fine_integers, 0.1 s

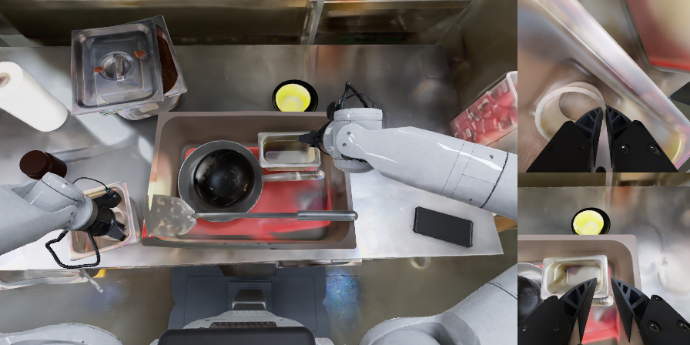R 444 -190 184, 42 -1 -91, -1 -100 0, 25. L 239 349 45, -8 -13 -99, -53 -83 15, 9. Camera 136 -13 857, 32 -2 -95, 0 -100 2
44433,-19037,18382,30614,-202,6796,2456,23924,34945,4525,28725,-8334,-557,918

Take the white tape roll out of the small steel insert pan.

44446,-19053,18372,30619,-233,6826,2436,23932,34945,4526,28703,-8350,-579,0
